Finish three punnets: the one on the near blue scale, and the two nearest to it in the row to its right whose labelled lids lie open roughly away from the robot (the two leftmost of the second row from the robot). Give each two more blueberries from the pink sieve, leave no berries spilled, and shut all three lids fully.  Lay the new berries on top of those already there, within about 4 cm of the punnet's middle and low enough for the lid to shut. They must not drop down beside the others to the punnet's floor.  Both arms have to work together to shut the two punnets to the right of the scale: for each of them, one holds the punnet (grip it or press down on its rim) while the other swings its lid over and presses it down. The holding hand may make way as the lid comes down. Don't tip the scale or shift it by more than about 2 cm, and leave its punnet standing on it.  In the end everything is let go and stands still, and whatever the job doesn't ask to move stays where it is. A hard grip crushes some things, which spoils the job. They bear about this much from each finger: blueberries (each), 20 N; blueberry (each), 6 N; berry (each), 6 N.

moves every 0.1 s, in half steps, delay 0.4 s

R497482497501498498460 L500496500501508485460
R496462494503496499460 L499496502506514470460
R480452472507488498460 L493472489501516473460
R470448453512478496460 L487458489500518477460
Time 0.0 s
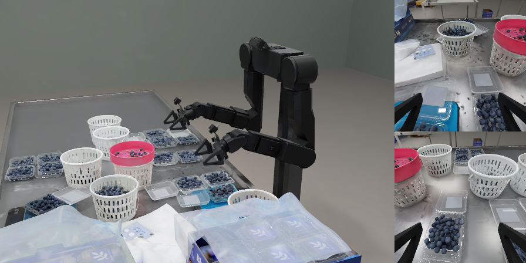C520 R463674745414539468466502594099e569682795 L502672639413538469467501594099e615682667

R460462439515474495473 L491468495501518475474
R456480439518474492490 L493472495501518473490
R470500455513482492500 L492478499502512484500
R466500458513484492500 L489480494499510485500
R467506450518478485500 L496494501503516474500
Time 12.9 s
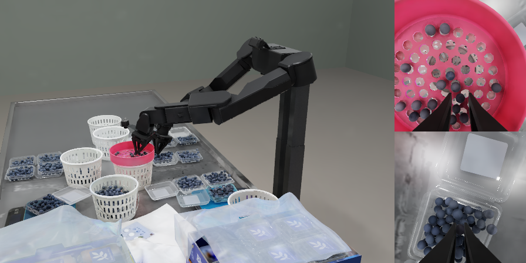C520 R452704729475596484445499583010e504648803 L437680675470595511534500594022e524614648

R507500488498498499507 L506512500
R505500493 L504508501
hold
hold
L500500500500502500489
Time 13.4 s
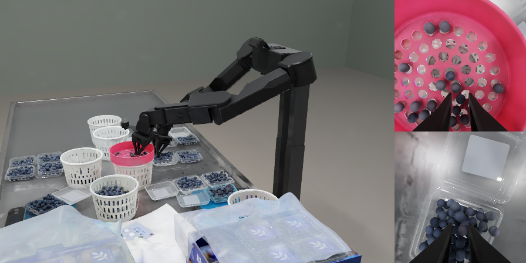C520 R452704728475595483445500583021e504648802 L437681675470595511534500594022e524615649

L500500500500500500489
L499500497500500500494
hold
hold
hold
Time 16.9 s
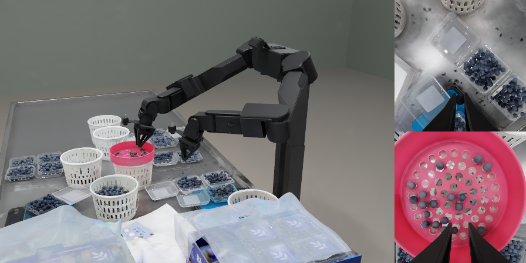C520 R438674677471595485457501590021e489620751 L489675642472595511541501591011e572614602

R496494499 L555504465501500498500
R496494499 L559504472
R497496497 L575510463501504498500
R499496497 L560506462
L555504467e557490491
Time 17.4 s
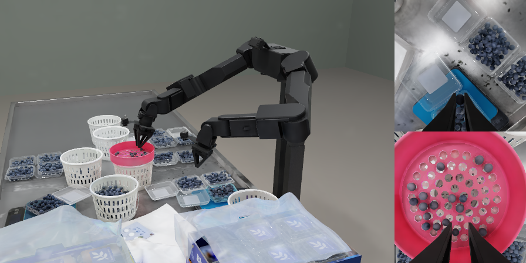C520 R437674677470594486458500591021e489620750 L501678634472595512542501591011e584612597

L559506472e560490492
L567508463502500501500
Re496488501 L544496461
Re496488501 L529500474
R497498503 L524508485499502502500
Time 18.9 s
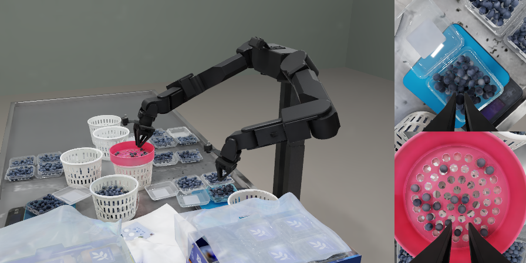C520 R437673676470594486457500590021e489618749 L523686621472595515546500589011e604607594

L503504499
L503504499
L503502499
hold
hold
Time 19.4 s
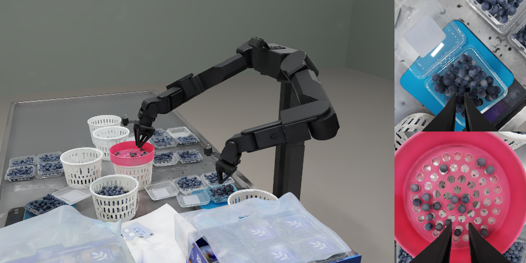C520 R437673676470594486457500590021e489618749 L523689621473595514546500589011e603608594

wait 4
R494506500 L497508503
R488514498 L494516504499502502500
R484522496 L491524507
R486526493 L491526507
R495524485 L490526503
R498522489 L492524504
R498518493 L496522501
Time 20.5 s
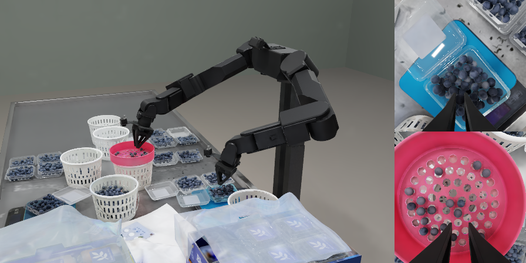C520 R435675677469594486458499591021e489618748 L522691621472595514547501589011e602610594

R500518494 L496518499
R503514491 L496512499
R505512491 L498506499
R505508491
R506506494
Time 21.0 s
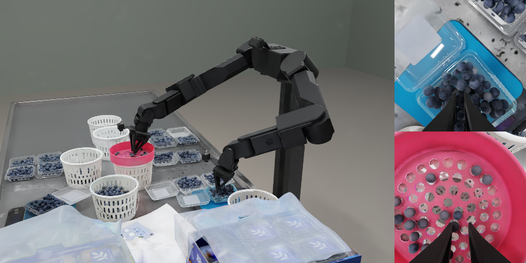C520 R432680677468594487458498591021e490618744 L521696623472595515547500588011e599613595

R506506496 L500502500501500498512
R506506496 L500502500501500498512
R506506494 L498500499500500500507
R506506496 L497500501
R506506496
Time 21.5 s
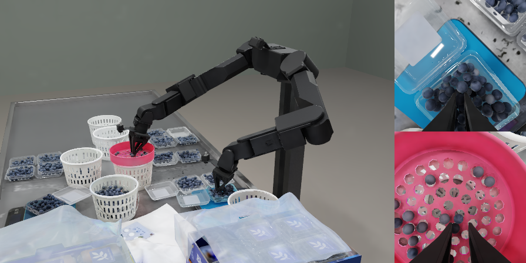C520 R432681676468594487458498591021e491618742 L520697623472595514547500588013e599613595

R503502497
R503502497499500497490
R503502497498500499490
R500500500500500500494
hold
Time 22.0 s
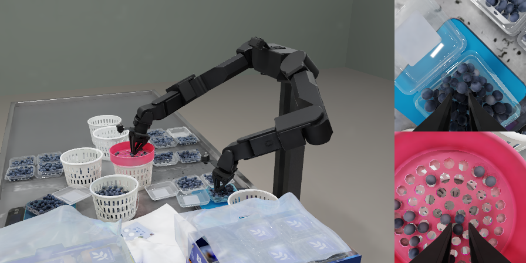C520 R432681676469594487458499591021e491618742 L520698623473595514547500588021e598614595

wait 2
L503478497
L506458496
R508478503 L485444505
R514456507 L462434512
R517440511499492504500 L437442522500500506500
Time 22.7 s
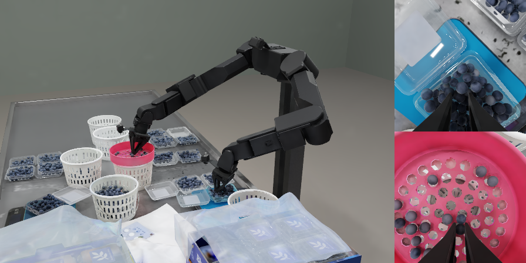C520 R432681675469594486458500591011e491618742 L520698623473595514547500588021e598614595

R518438521499490504500 L425450537502502507500
R515440524500492506500 L421460548504504508500
R514454537500488506500 L422462533502502507500
R518468549499484504500 L425462520e452518515
R514478567501484504500 L422460523502498505500e449518518
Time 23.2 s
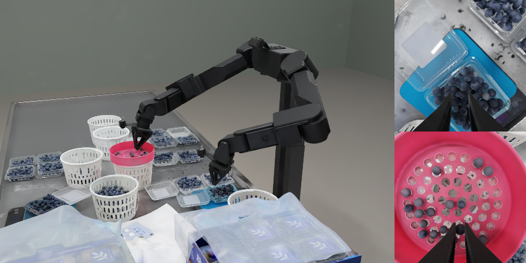C520 R436675677472595486459501591011e489618748 L516690625476596513547500589021e595612595

R511492546501490503500 L444470518504498508500
R520512544502490501500 L450472514
R532524548503486499500e496504563 L444468514
R529528572503484499500e497502584 L423460525
R509520569506492502500 L439464527
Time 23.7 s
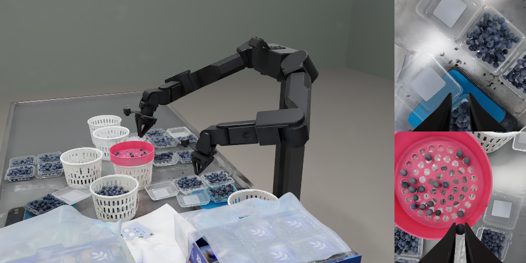C520 R438666689471594484452501588011e484617766 L500685635475596515549499587021e582617599

R516524557503492499500 L447468517
R530534545501484498500 L444468514
R535542562501482496500 L428462523501498503500
R518534562503492497500 L444466526
R515530559503494499500 L446470519
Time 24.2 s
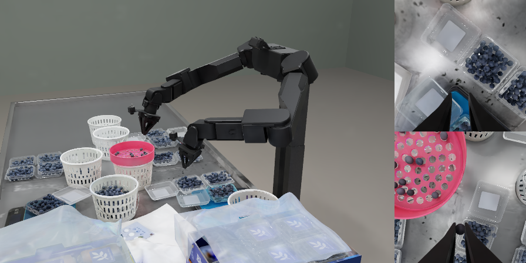C520 R441669703472594483446499584011e484618782 L488681641474595515550500587021e571618603

R525532549500486500500 L446472514
R533542561501484496500 L430464522
R518534562505494498500 L446468525
R517530557504494499500 L450472520
R526532552501486498500 L446474514499500502500
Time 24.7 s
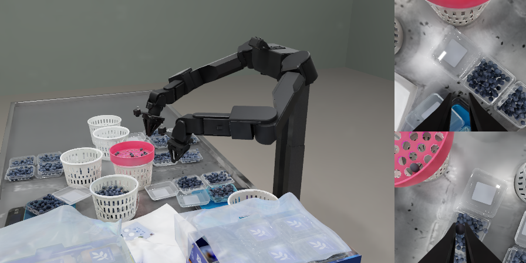C520 R445675714474594479437500578011e486620795 L476677645474596514549500587021e560618609

R533544567503486497500 L430466523
R518536562505494498500 L449470524
R515534542503494497500 L453480517
R517534523501490498500 L447486513
R519548535503492497500 L430478517
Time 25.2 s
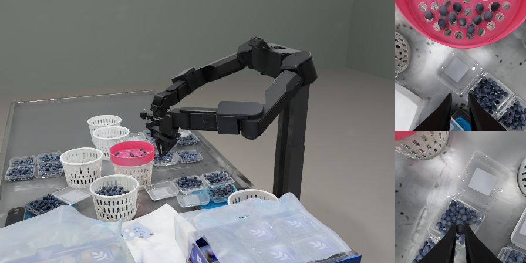C520 R449682726477595477429500571011e490622806 L463672652474595515549500587021e549616616

R512540538505498498500 L449476522
R504534525 L458488515
R500530506 L463500503
R497536508 L460500498
R501538504 L464492512
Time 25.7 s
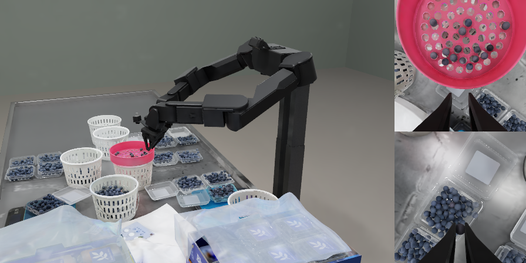C520 R452690734479595476425500566011e493623813 L450668659474595515550500587021e537612627

R503530503 L472492507
R504522506 L481500495499500502500
R504516508 L486504491
R504514506 L488504491
R504514506 L489502496
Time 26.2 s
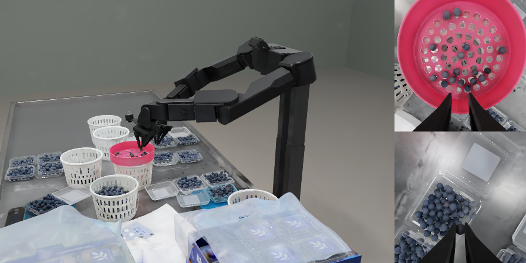C520 R452694735479595476425500566011e494624814 L442669664474595516550499587021e530610636

R504514506 L487502500
R503510503 L487504500
R502504501 L491498497
L494492494
L496490492
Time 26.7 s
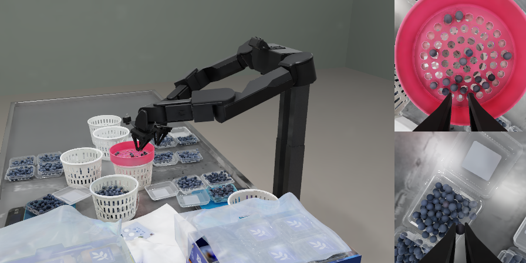C520 R452696736479595477425500566011e494625813 L440672664474595517550499586021e527609640

L496490494
L496490494
L496490494
L496490494
L498492495
L499496497
hold
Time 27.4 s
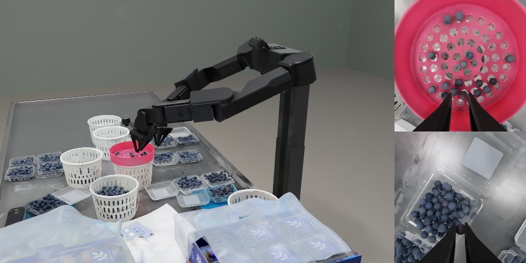C520 R452696736480595478425500566011e494625813 L439674664474595516550499587021e526609642

hold
R499510496 L498510499
R498518493 L497520503
R499526491501498498500 L497532503
R501528492 L498538512
R495528496 L499538515
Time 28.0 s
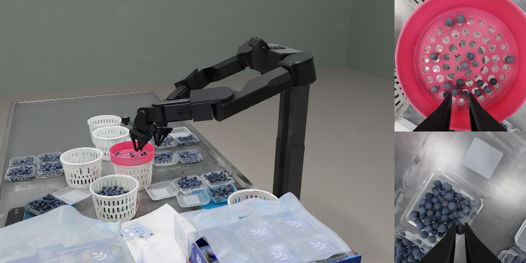C520 R452697736480595477425500566011e494625813 L438673664473595516550500586021e526609643

R497526497 L498536510
R496522499 L500534506
R496518499 L502530505
R497512501 L504524506
R499510502 L504522506
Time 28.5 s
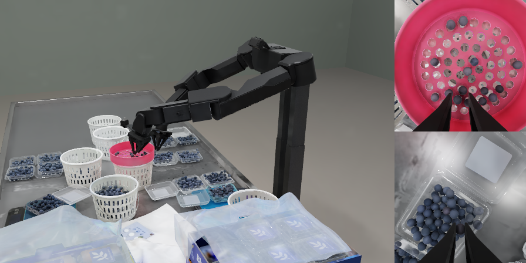C520 R451702733480595477424500565011e494627810 L436676664471594516551501586021e524609647

R499506502 L504518508
R500504500 L505516510
R502502501500500500511 L505514510
R502502501498500499511 L505512508
R502502501498500499507 L504512508
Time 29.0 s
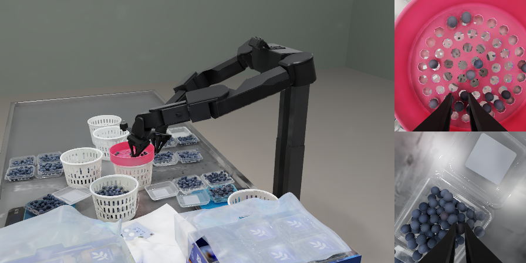C520 R451705733480595477424500566011e494629808 L436680664472595515550501587021e522609651

L505512508
L504510508
L504510506
L504510506501500498490
L505508504501500498490
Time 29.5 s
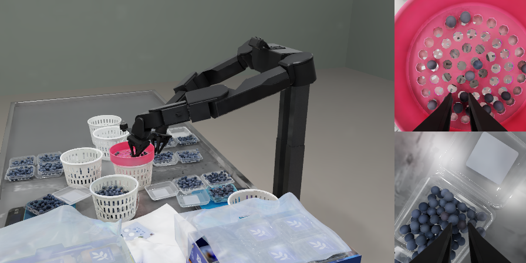C520 R451705733480595477424500565021e494629808 L436680664472595516550500587021e522609652

L503506503501500498494
hold
hold
hold
R504478501
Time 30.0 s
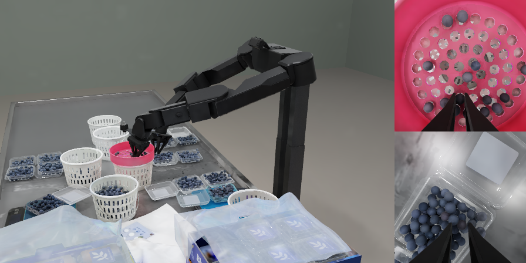C520 R451705733480595477424500565021e494629808 L436681665473595516550500587011e521609653

R507456505
R494430481494492504500 L506478496
R479412452491484507500 L513456494
R461396420486482510500 L525428490505502504500
R457396397484480509500e472478449 L537414469502496505500
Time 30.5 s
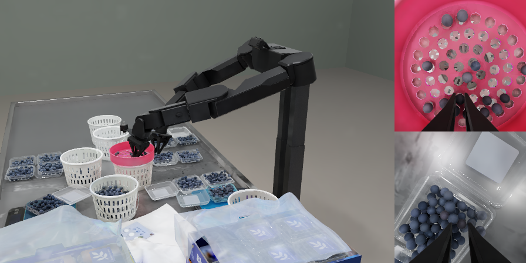C520 R452705734481596478425500566021e493629808 L436681665473595516550500587011e522609652

R465416404488482509500e476486444 L547436470504498508500
R461432426491488507500 L554464486506500506500
R460438447494490506500 L561486490504498501500
R460452469495498507500 L541488492
R468452459494496506500 L542484483502498505500
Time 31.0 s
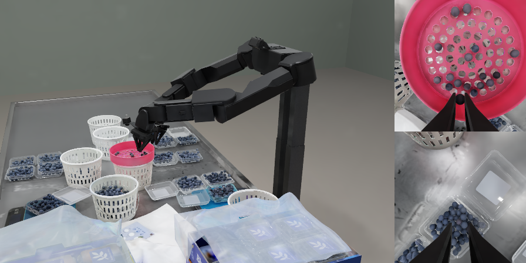C520 R449688720483593469416503554021e490623805 L442671661474596512546501589011e529610638

R474450444492488504500 L554488473504492506500
R465436432492488505500 L575498463503492503500
R466444454494494506500 L557500467
R467456456494496506500 L550492480501498503500
R466466447494492504500 L553490477502494505500
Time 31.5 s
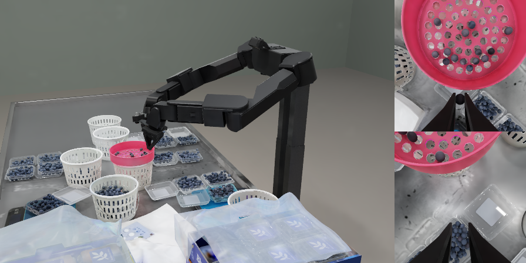C520 R444679709484592464411502545021e487620796 L453669658472595512542501591011e539613625

R461458431492490505500 L570498470502492505500
R471460445494494506500 L555500465499492502500
R471482457496496505500 L553494472499494502500e550488463
R468500459496494505500 L554490475501494504500e554484462
R461502450496494505500 L574498467499496502500
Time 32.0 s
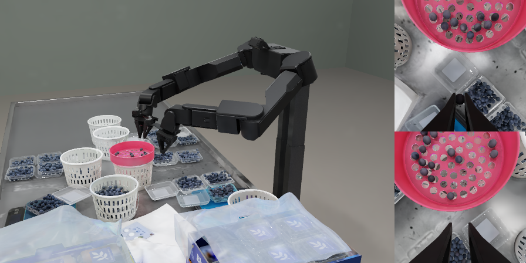C520 R438672696485589457407502536021e484616785 L467671652472595511536500593011e552617614

R475496457499494504500 L555502465500492500500
R477502477501500503500 L558506476500494500500
R476510489501498504500 L561500478501494503500
R476516491502498505500 L577502470499494502500
R483506489e504498472 L558500464500492500500
